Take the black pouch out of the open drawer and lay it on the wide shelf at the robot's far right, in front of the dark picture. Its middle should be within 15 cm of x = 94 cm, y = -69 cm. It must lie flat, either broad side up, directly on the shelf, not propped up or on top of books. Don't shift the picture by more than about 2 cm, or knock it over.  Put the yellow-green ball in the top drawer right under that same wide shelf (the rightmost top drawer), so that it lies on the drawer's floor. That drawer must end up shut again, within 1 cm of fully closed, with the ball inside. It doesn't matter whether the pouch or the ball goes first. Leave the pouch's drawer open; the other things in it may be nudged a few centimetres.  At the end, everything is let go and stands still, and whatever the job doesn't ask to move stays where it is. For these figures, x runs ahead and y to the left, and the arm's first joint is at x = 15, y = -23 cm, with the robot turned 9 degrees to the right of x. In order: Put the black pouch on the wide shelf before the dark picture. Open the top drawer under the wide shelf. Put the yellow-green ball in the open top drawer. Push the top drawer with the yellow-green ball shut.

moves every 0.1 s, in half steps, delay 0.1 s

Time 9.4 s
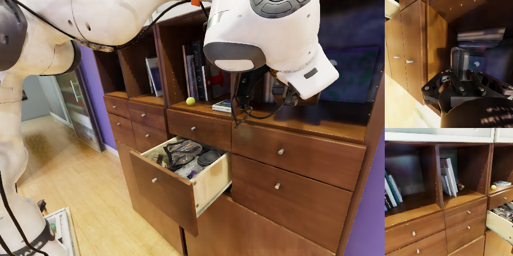C523 R575535387549553569533416542037e424493351

R590534542498520496490
R571530529498516496490
R556524519499512494490
R545522512499510494490
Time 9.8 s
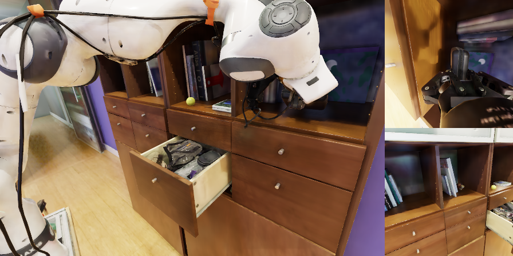C523 R583540393552554566535416541037e430499355

R537512507499508494490
R528506501499508494490
R524500498499508494490
R522498496500508496490
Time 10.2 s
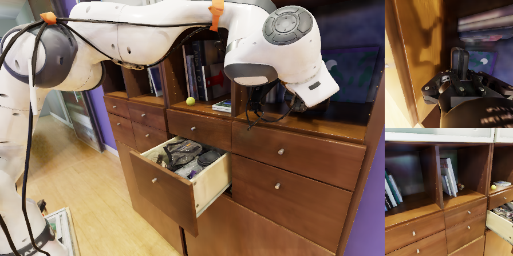C523 R584542394552554566535416541037e432501356

R520500496500508496490
R520502496500506496490
R518504496500506496490
R512504499
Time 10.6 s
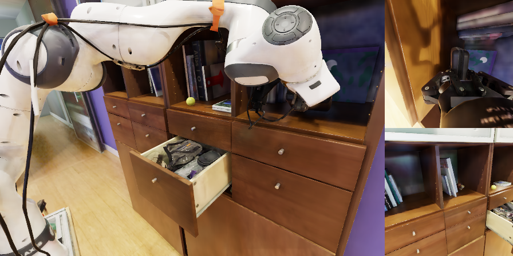C523 R586541393554553565535415540037e432501356

R506502499
hold
hold
R498498502
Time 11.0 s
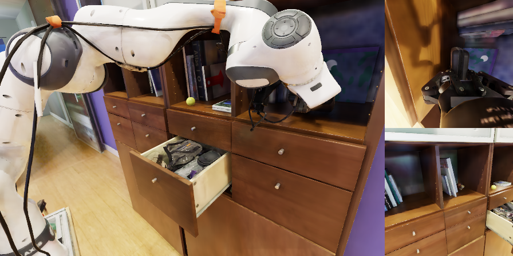C523 R587542393555553564535415540037e433502357

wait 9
R496502498
R496504498
R496506498
R496506498
R496510496500498500529
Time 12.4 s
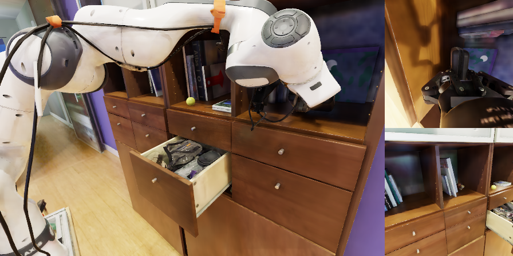C523 R587542393555553564535415540037e433502357

R494510497500498500529
R485512485500498500540
R476514476500498500540
R463512465500498500533
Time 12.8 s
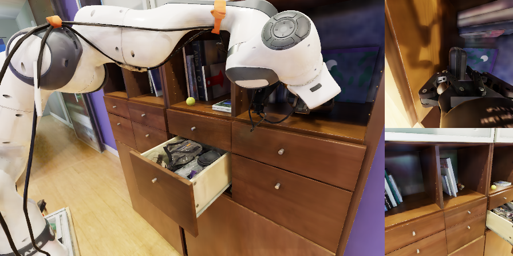C523 R587543392555553564535415540069e432501356

R452508458500498500524
R441500453500498500515
R435496452502498500505
R414494438506498497500
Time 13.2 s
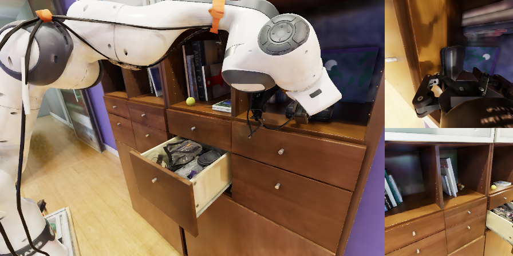C523 R583544386556553564535415540088e429497354

R397498425508498495500
R375510413513498489500
R361518409519498486500
R360552421528498477478
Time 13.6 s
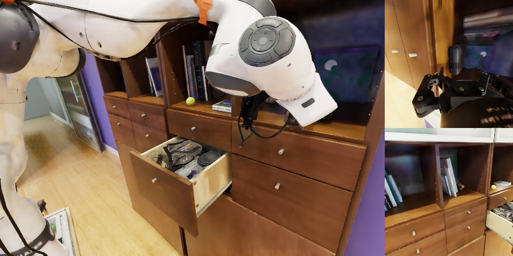C523 R573544372560547565531412535088e421490349

R362580439535498471478
R378608467541496466466
R398622486541498462476
R432614506537498464481
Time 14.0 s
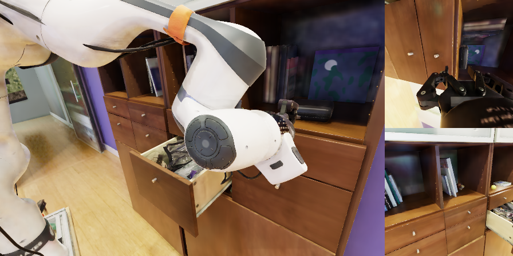C523 R558558362567523571516403516054e415486344

R464602520533496467491
R486576525524494476494
R498556526516494482500
R500528520511494489500
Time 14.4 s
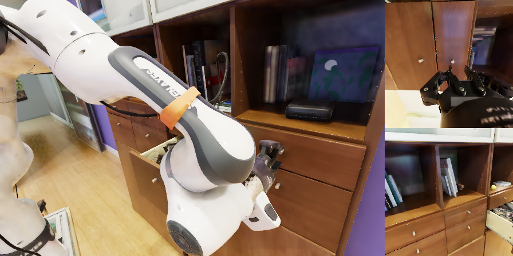C523 R554572363569505572504400503045e421490343

R500504516507494491500
R499492512503496494500
R499488510504496496500
R499490510504496496500
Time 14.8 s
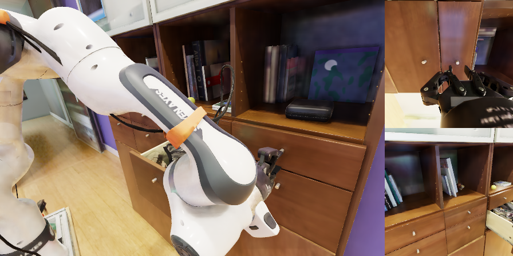C523 R554574364569502572502400501044e424492344

R497492510504494496500
R497494510502496498500
R497498506
R496500504
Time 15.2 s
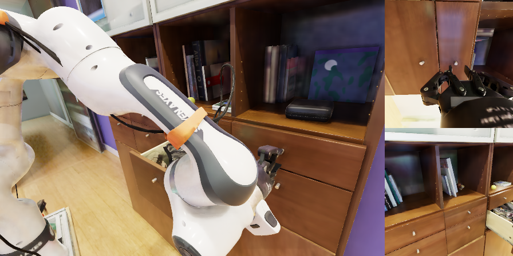C523 R554573365568500573500400500044e424492343

R496502504
R496502502
hold
hold
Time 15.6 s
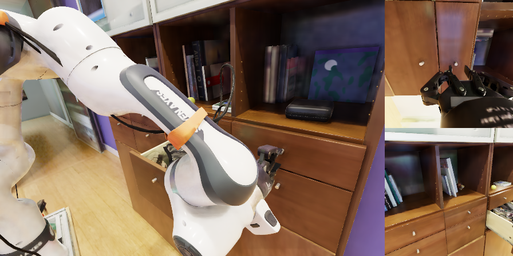C523 R554573365568500573500400500044e424492343

hold
hold
hold
hold
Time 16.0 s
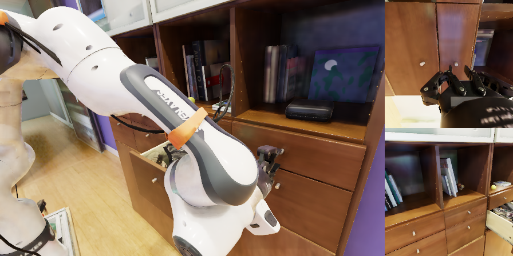C523 R554573365568500574500400500044e424492343

R509498509
R520500518
R529502529
R538506537
R539512532
R541516526
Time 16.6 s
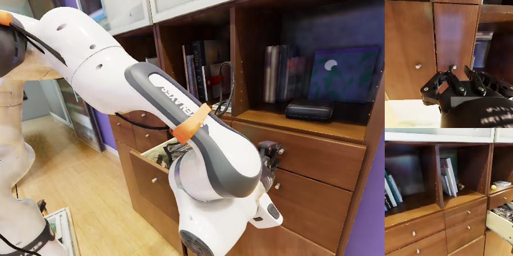C523 R556571370566499575498400500044e425493344

R536516515500506504500
R529516507500506504500
R522514502501506506500
R520512500501508506500
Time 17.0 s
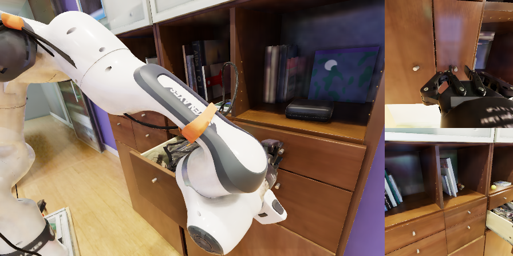C523 R558572372565499576498400501044e427494344

R518512500501508506460
R518512502501508506460
R515510505500504504460
R511508505500502504469
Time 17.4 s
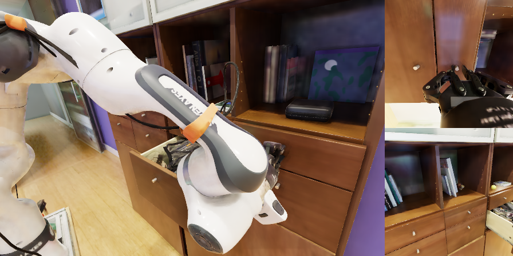C523 R559573372567500574499400501021e427494345

R508504501500502502479
R506502497502502502487
R497502488502502502487
R488500477502502502487
R461500449
R434500422
R405500390
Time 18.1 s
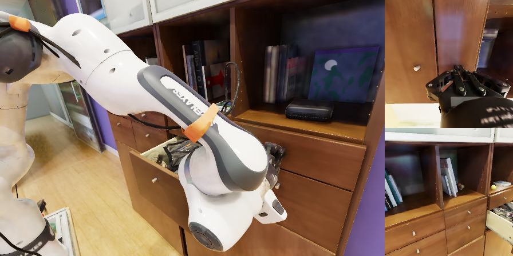C523 R557573370567500574500400500013e426493344

R383500364
R374500355
R374500355
R396500379
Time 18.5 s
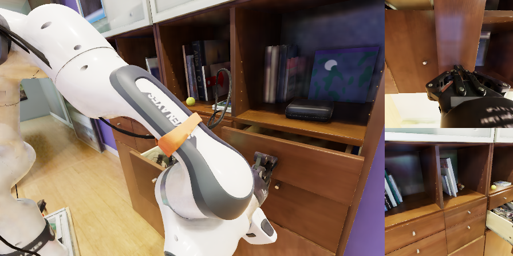C523 R544573355566500575501400499013e421490339

R419500403
R445500433498506498490
R463500453
R475500464
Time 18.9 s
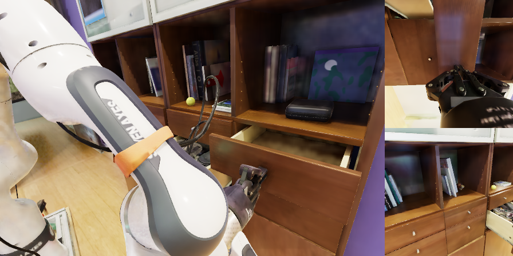C523 R538573349567500575502400499013e418488336

R477500468
R477500470
R479500470
R481500474
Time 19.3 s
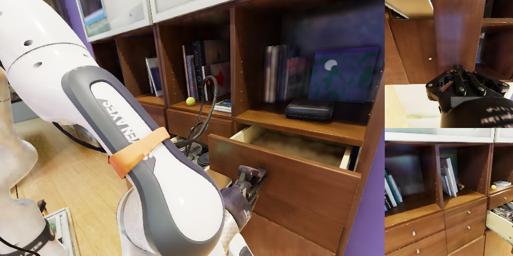C523 R537573348567500574502400499013e418487336

R484500475
R484500475
R484500475
R484500475
R484500475
R484500475
R484500475
R484500475
R484500475
R484500475
R484500475498502496520
R484500475498502496520
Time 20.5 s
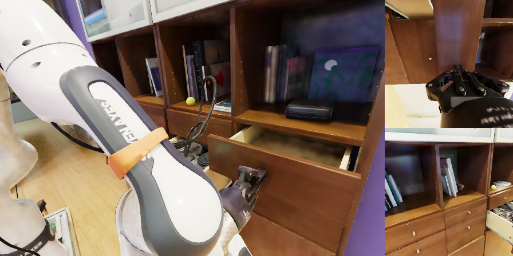C523 R537573348567500574502400499013e417487336

R484500475498502496520
R485500493500498496511
R488496517
R492492527502494498500
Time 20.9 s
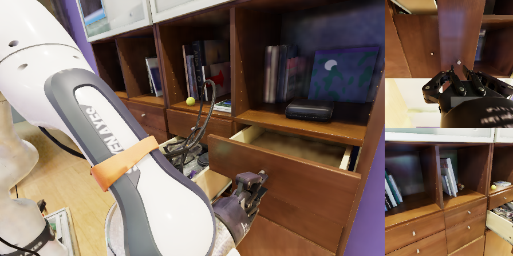C523 R536574342569501572501400501033e417487335

R496492524
R498494518
R499494512
R498494504
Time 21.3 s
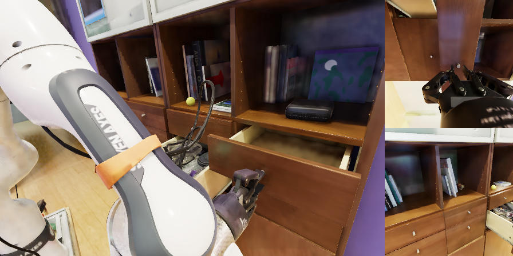C523 R535574345567500574500400500033e417487335

R498496498
hold
R489496489500500500506
R482496482500500500506
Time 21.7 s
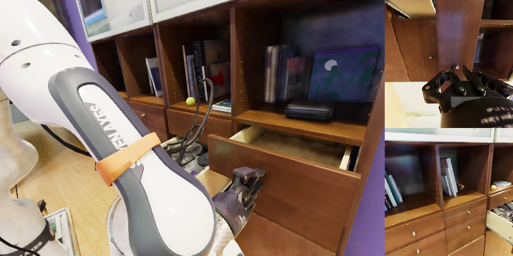C523 R535573345567500574500400500035e416487335

R465486469498500500500
R450478457496498500500
R445462471486492497500
R449448489478486496500
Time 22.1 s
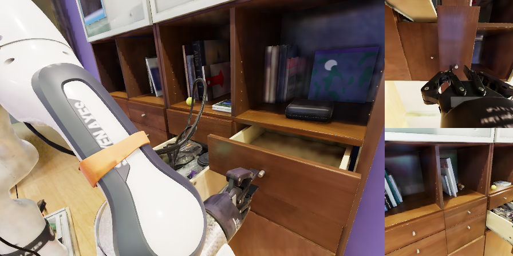C523 R529572342566503575501400503040e412484334

R455430516465478495500
R461424536453472496500
R464416548445468497500
R471410551442468498500
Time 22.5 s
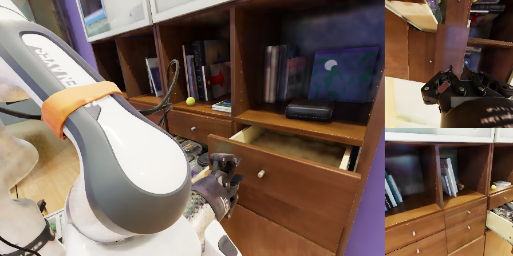C523 R519561348550519584493404526040e397479332

R475412557441468496500
R476416563441470496500
R475428577443472491500
R474436589445472489500
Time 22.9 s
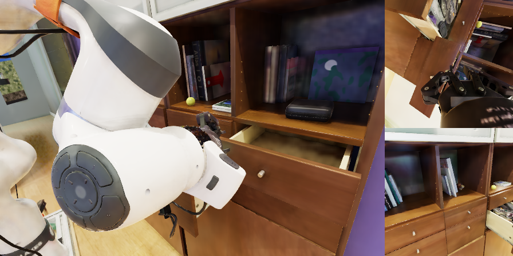C523 R514550357537540584483414549040e384476332

R474448609448474483500
R471456623450476479500
R471470637455478474507
R464482648459480472507
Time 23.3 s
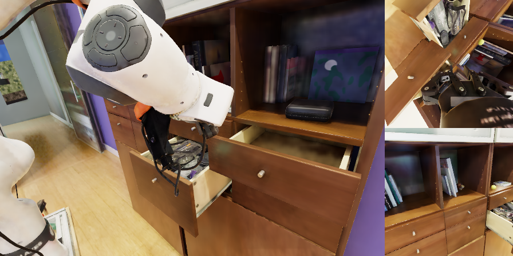C523 R508542376529558576464433565042e373475333

R460492652463480471508
R460496652465482469500
R460496652467482469505
R462494652467482469500
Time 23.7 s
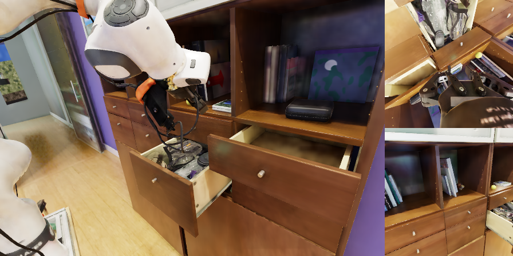C523 R500541401529567568444454569050e367476335

R462494654467482469506
R465492656467480467500
R469492656469482469506
R472492653471482469500
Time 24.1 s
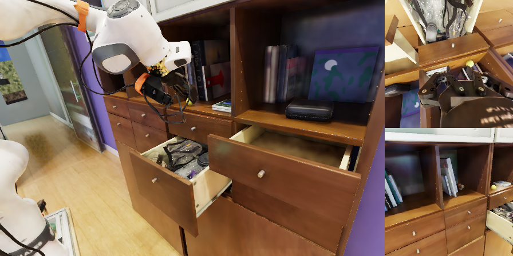C523 R491540424533574558429479567056e364476338

R483494636475484474500
R494494623482488480500
R509494594489492487500
R519494573493496491500
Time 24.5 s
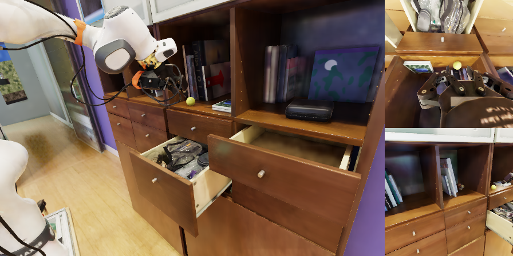C523 R484539443538577551420499560059e365476342

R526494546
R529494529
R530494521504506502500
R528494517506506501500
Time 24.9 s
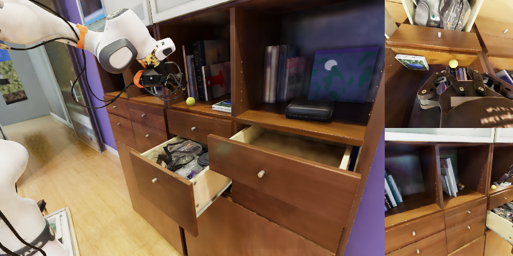C523 R484539445538578550419502559059e367476343

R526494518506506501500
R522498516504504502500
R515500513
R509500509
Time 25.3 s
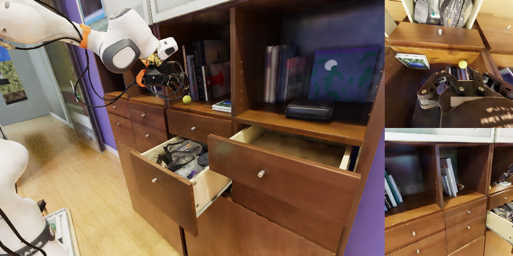C523 R487539447539577551420501560059e369475344

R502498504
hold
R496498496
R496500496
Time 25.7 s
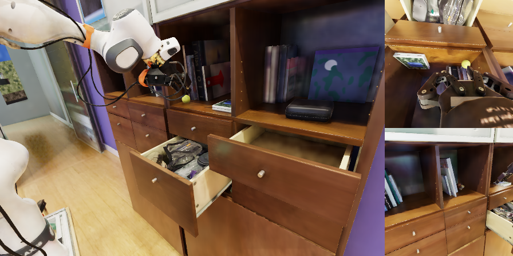C523 R488539448539577551420500561059e370475345

R496500496
R496500496
R496500496
R496500496
R496500496
R496500496
R496500498500496500500
R496502502502490500500
R497506510504474500500
R498510520506458499500
R501514530506442501500
R506518542508432501500
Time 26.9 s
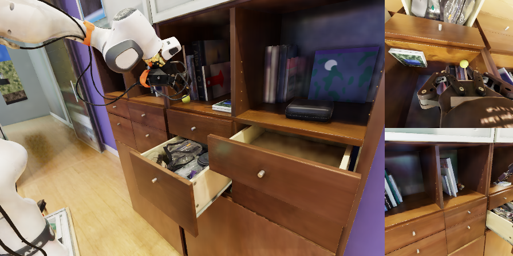C523 R487539448533575557413501549059e373475345

R511516553510426501500
R516514561512422501500
R516512563512422501500
R518510565514422499500
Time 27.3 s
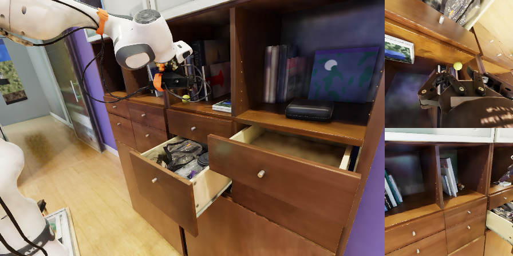C523 R486542452510574566401499516059e381476346

R518510565514430499500
R518512563512440499500
R513524569510458499500
R505536576510472499500
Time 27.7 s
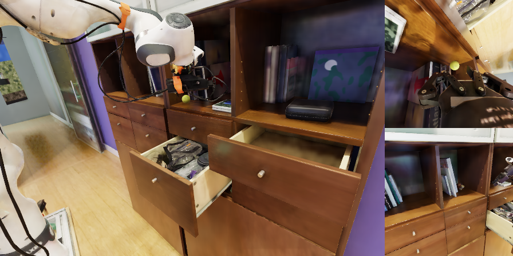C523 R488545458491572569401499488059e392478351

R499540574508482501500
R494538569508486501500
R500530560508490499500
R505524554508494497500
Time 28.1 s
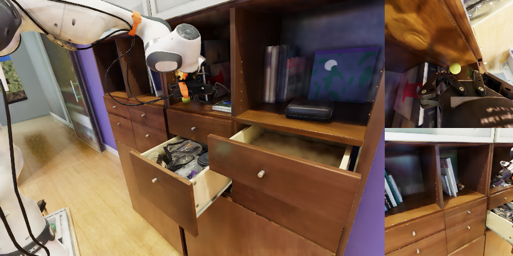C523 R486551465486572568402498482059e397480355

R510514541508496497500
R511506533508496497500
R511500527508496497500
R512498525508496497500
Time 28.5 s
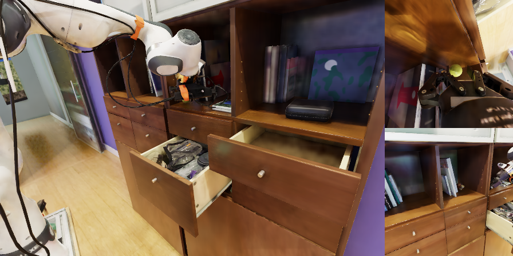C523 R486553468486572568402498481059e399481357

R510498523508496497460
R510500523508496497460
R510502519506498497460
R507504513504498498460
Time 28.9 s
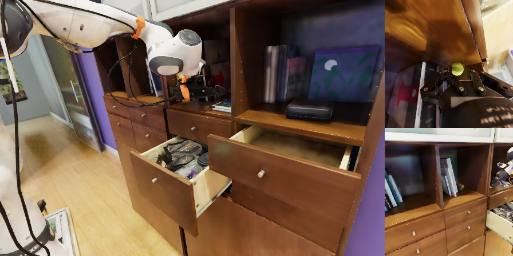C523 R486552470485570570402499480036e400481358

R505502508502500500464
R502502502500500500464
R502502498500500500464
hold
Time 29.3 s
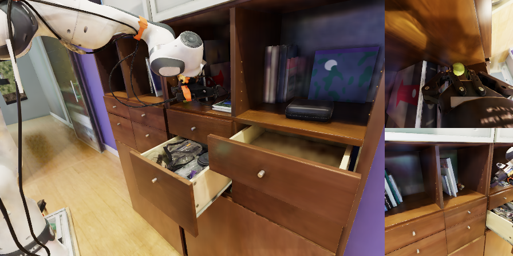C523 R487553471485569571402500480036e401481358

R500502496
R500502496
R500502496
R500502496
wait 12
R497492488
R498484480
R497458452
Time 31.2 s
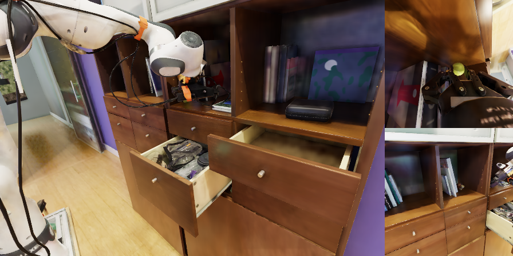C523 R487553471486569571402500480036e400481358

R495434426498502500490
R498424396492508501490
R500422373488516501490
R508440353478532504490
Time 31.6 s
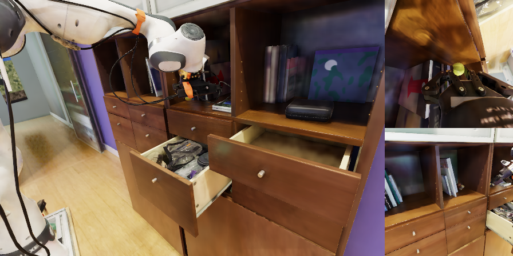C523 R491546459489570570401501483036e396479354

R515456340473546507490
R520470331467554509490
R528476329467560507490
R542482329467560507490
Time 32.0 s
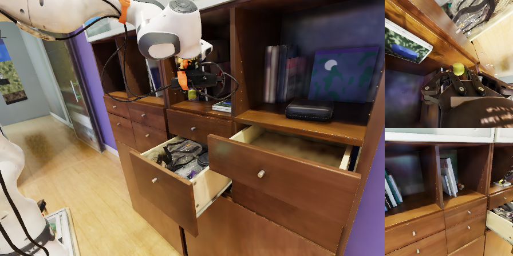C523 R497541435502580560400498506036e388477346

R556484332467562507490
R571488343471556507490
R583492356473552507490
R594496367475546508490
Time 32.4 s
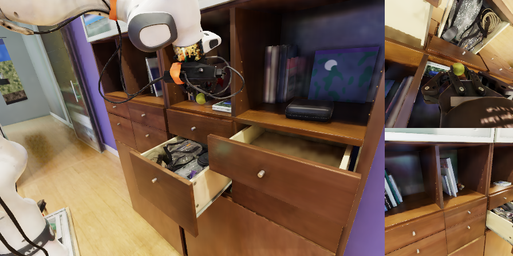C523 R507541409514588545406499533036e385476343

R609496375475542510490
R624498384477538514490
R636502389479534516490
R644506390479534516490
